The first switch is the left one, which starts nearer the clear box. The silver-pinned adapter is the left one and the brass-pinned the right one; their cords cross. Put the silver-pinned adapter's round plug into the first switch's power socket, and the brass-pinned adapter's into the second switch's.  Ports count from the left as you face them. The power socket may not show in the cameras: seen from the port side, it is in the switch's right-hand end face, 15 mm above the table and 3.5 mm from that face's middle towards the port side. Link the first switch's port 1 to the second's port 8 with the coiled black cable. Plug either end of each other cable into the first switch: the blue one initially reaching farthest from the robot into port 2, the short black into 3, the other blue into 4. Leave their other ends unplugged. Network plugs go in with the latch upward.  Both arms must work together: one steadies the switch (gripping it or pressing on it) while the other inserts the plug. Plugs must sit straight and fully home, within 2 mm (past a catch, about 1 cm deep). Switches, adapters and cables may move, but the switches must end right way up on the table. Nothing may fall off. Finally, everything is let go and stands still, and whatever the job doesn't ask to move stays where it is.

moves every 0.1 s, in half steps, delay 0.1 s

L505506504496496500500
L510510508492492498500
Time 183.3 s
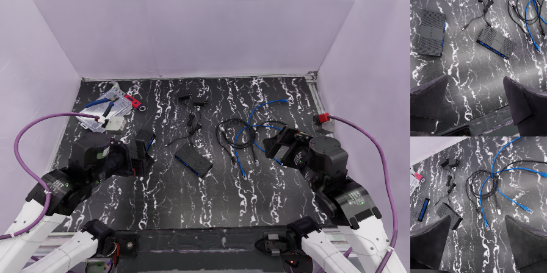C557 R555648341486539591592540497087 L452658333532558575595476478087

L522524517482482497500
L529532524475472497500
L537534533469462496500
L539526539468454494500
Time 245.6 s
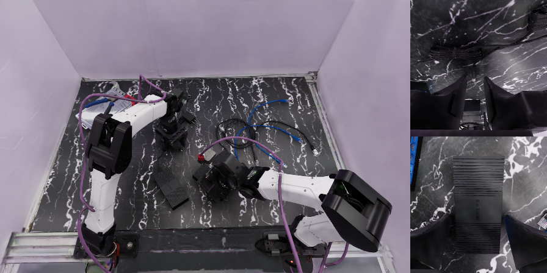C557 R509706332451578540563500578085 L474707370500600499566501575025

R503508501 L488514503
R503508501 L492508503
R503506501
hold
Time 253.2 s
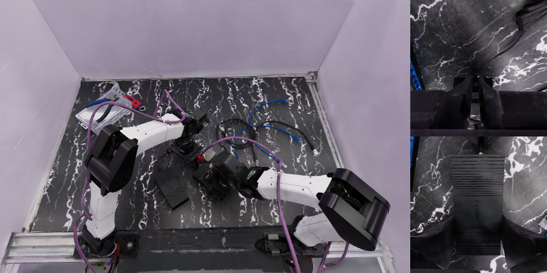C557 R509707332452578539563500577065 L490707349498600500563501577007

R498508501500500500490 L565486438477510474494
R498508501 L563486439477510474494
R500508500 L563486439477510474494
R514520489494500494490 L541490460484506482494
R525530480490500487490 L526496477489504490494
R528534478489500486490 L519496481492502491494
R527530479490502487490 L507498493495500496494
R525528480490502487490 L498500501498500501494
R523526481491502489490 L491502508502498503494
R522524482491500489490 L484502512503498505494
R522524482491500489490 L482502513503498505494
R518520484492500491490 L490502506
R514516489494500494490 L495502503499500503494
R511512491495502496490 L499500498498500501494
R507508493498502497490 L502500496497502499494
R505504497499502498490 L507500493496502498494
R505504497 L506500494
R505504497 L506500494
R504504495 L504500495
R504504495 L504500495
R504504495 L502500496
R505504497 L502500496
R505504497 L502500496
R505504497 L502500496
R504504495 L502500496
R505504497 L502500496
R505504497 L502500496
R505504497
R505504497
R505504497
R505504497
R505504497
R505504497
R505504497
R505504497
R505504497
R503500498499500498521 L498500501499500498540
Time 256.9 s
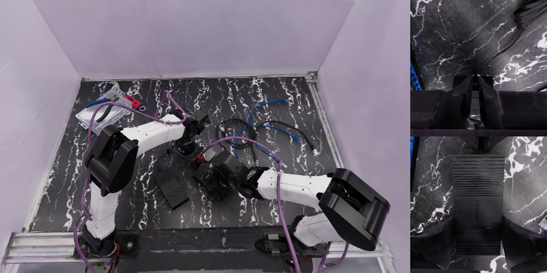C557 R509707332452578539563500577065 L491707349498600500564501577007

R502496499499500498521 L495500503500500500540
R509478492500500500520 L491500508500500500536
R511458488 L484500520507500503505
R522432479 L480492524508500505500
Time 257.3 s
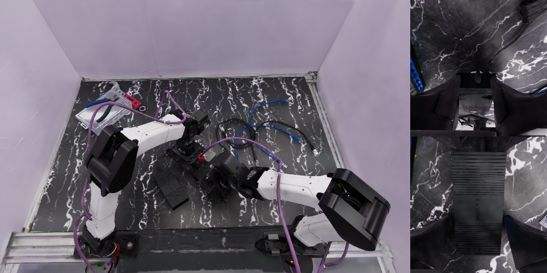C557 R510707331452579539563500577085 L491706347500600497564502577047

R531414474 L476482529508500505500
R533418474 L472476531509498506500
R536422482495506496500 L475460532513500501500
R536428489490510492500 L476448527518502498500
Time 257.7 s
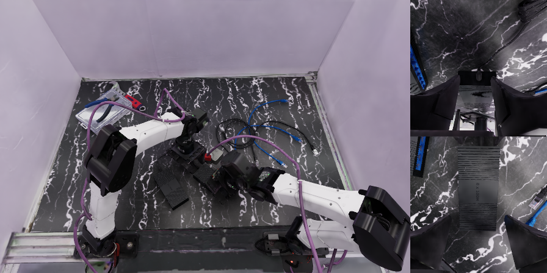C557 R515697328451577540563500577085 L491704347501600496564503577048

R535452511480518487500 L482446516526508489500
R535474533472526482500 L487444510536512478500
R531498549466532479500 L489458502541516472500
R526516552460532478500 L497474502545518467500
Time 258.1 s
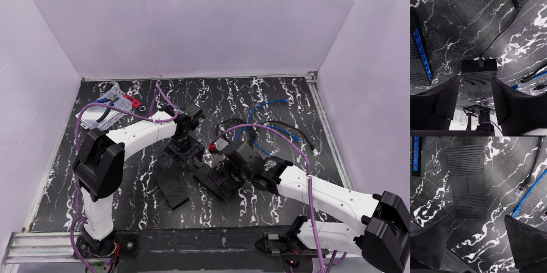C557 R519691332460583539571501571085 L489697345508600501567494574048

R519518549461532479500 L506484510548520463500
R516512552462532481500 L513486518551522461500
R512508554463534483500 L520480521554522459500
R515508554462534481500 L521476522556522458500
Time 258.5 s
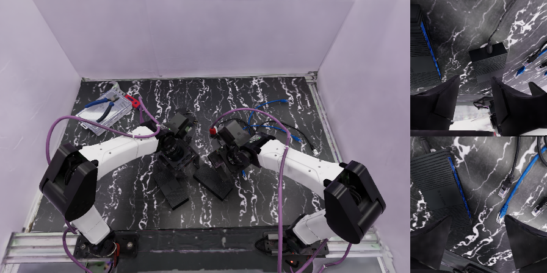C557 R523696342477593528582503557085 L488695339525596512572473564048

R518510552461536482500 L523472521555520456500
R519510549459536481500 L524470523555520456500
R520508544459536481500 L524468523557520455500
R521506537462532481500 L522466524555518456500
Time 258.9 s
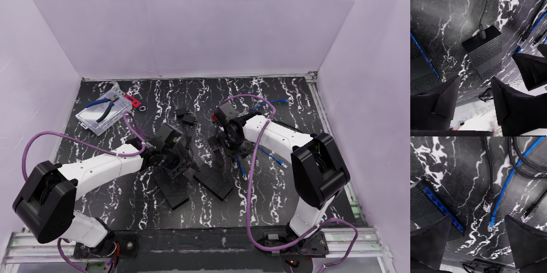C557 R525700353490598515591503540085 L490693335545586523571450549048

R517498515470524486500 L518468529547512466500
R515494502475518487500 L519462531548512463500
R512490497479514489500 L519462526551514461500
R508486497484510493500 L513464518552516458500
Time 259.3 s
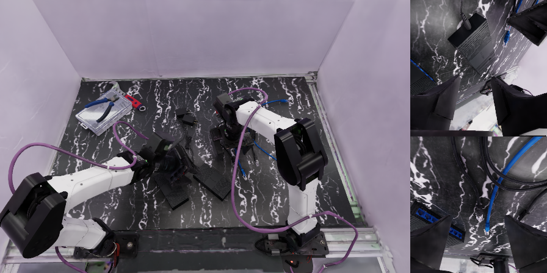C557 R526702359498600504596501529085 L492691333561574529565433535048

R506488494488508496500 L514462515553514460500
R507486489491506496500 L517456523548512463500
R504484491492504498500 L516454525547508466500
R502486492494502499500 L513454525545508467500
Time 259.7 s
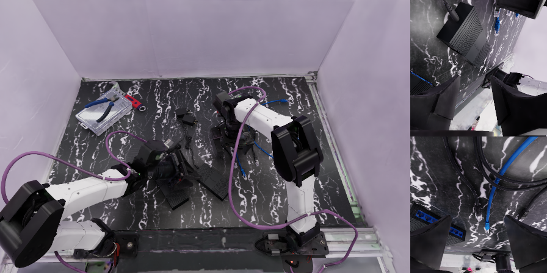C557 R527702360500600501597500526085 L493691330574560530557420520048

R501486494 L510458520545506467500
R501488494 L507460519542504469500
R501492494 L506460520540502473500
R501496497 L504460526558510487500
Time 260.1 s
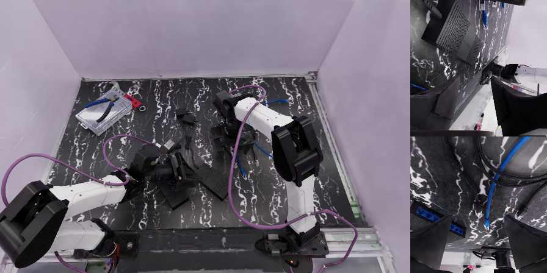C557 R527701359501600499597499526085 L495689328582548531548412508048

L502466529575518503500
L499474529608532522500
L496476528631542536500
L499474529651550545500
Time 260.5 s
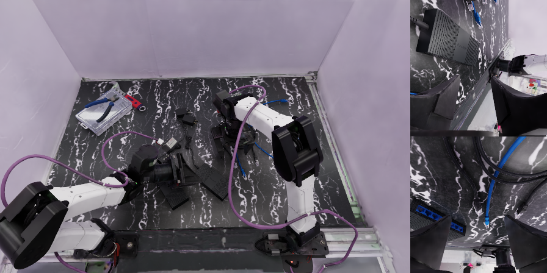C557 R527700359501600498597499525085 L494688328585542531549415479048

L501474532658550550500
L499476540662550552500
L498480546665548552500
L496478550666546554500
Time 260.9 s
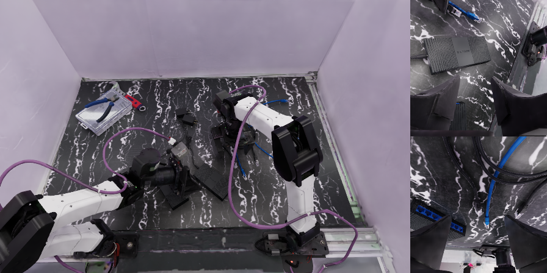C557 R527701359501600498597499525085 L495687326587540529545460420048

L494476551668546553500
L492476547665546552500
L488480545665544552500
L486486542663544554500
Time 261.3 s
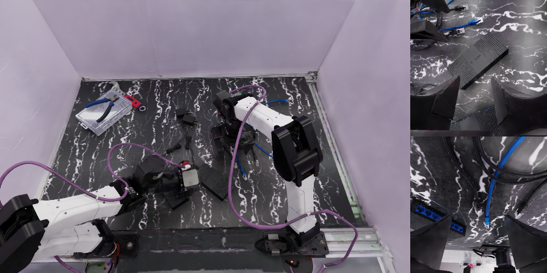C557 R527701359501600498597499525085 L496687326587540528515532407048

L489480542665546552500
L492470543666548550500
L495466541666550547500
L496468535649542541500
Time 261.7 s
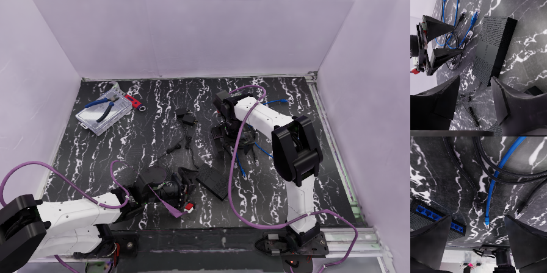C557 R527701359501600498597499525085 L495688328586541529476583450048

L497472530634536537500
L496466528596520522500
L496464528566508508500
L492468529542496500500
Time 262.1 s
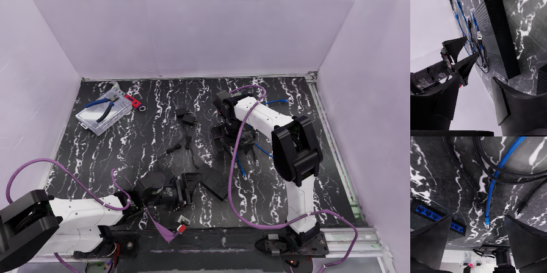C557 R527701359501600498597499525085 L496688328586542529455589505048

L489474528527490495500
L485482526518488496500
L485488526514486496500
L486488523511486495500
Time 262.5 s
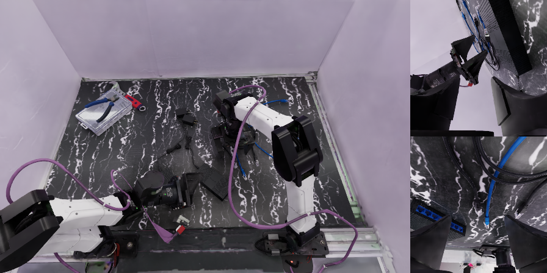C557 R527701359501600498597499525085 L496686329587539531455588516048

L492484521508488495500
L496482517507492493500
L499482510505496492500
L502488503
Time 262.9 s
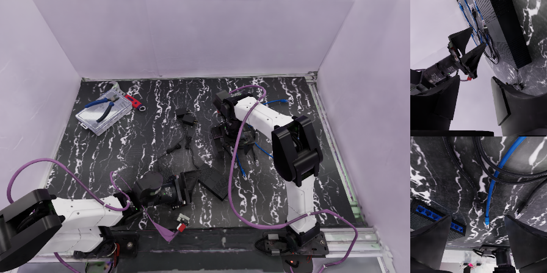C557 R527701359501600498597499525085 L495686331585537537454587517048

L502496499
L502502496
L502504496
L501506494
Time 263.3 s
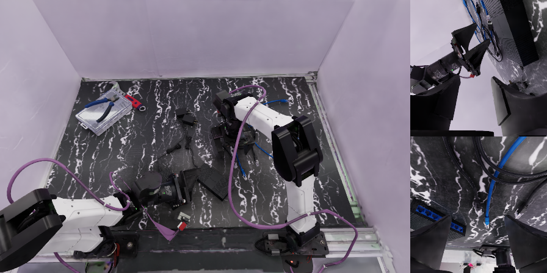C557 R527701359501600498597499525085 L495684332586535538456588518048

L501504494
L500504496
L502504496
L502504496
L501502497
L501502497
L501502497
L501502497
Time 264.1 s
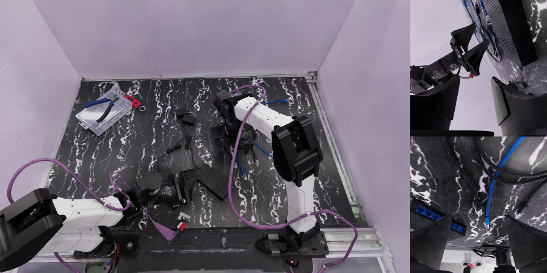C557 R527701359501600498597499525085 L495684332586535538456588518048

L501502497
hold
hold
hold
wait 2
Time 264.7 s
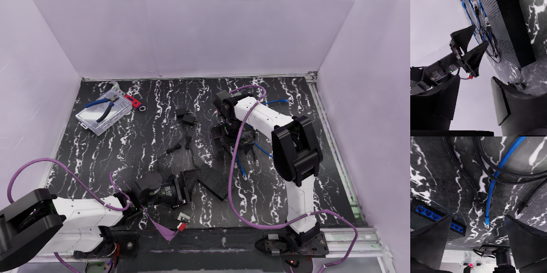C557 R527701359501600498597499525085 L495685332586536537456588517048

hold
R498504501500498500460
R498506504500498500460
R496512505500496500460
R495516508500494500468
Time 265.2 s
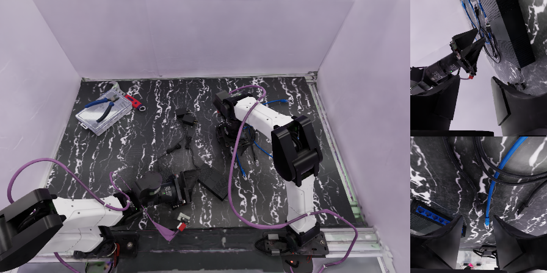C557 R527701359501600498597499525045 L495685332586536537456588517048

R495514508500492500473
R494514506500492500486
R496514505501492502500
R495514503501494502500
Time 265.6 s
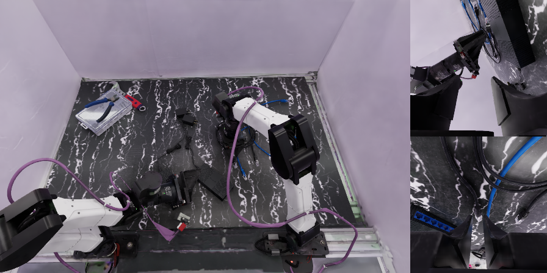C557 R527704360501600497596499527016 L495685332586536537456588517048

R497516502
R499520498
R501522494
R502524492
